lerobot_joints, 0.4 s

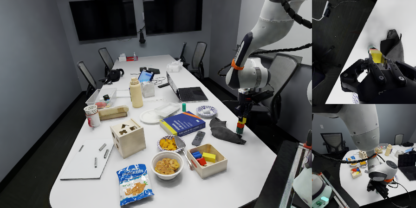R joints -38 28 -6 -134 11 161 -40, 346 -364 97, -1 1 -100, 26 97 1, 30. Camera 91 546 618, 66 -62 -42, -71 -70 -9
{"j1.pos": -38.4, "j2.pos": 27.6, "j3.pos": -6.4, "j4.pos": -134.1, "j5.pos": 11.0, "j6.pos": 161.3, "j7.pos": -40.4, "grip.pos": 34}

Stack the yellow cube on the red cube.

{"j1.pos": -38.5, "j2.pos": 28.0, "j3.pos": -6.0, "j4.pos": -134.0, "j5.pos": 11.3, "j6.pos": 162.4, "j7.pos": -40.8, "grip.pos": 0}
